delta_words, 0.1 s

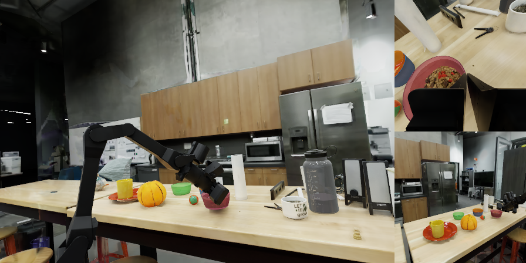R 74 209 798, 64 63 45, 37 26 -89, 0. Camera 285, 0 -5 100, 100 10 0

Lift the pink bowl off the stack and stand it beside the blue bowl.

R down 5 tipaway 0 close 1
